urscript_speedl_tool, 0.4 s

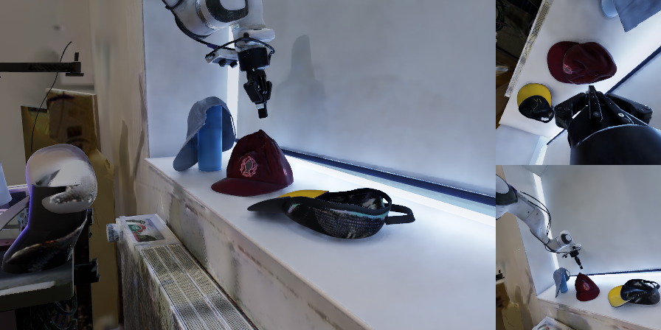R 40 66 1056, 19 98 -7, 43 -2 90, 0. Camera 250, 0 19 98, 100 -1 0

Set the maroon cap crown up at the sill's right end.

speedl(in_tool([0.031, 0.026, 0.022, 0.02, -0.06, 0.00]), a=5)
rq_move(127)
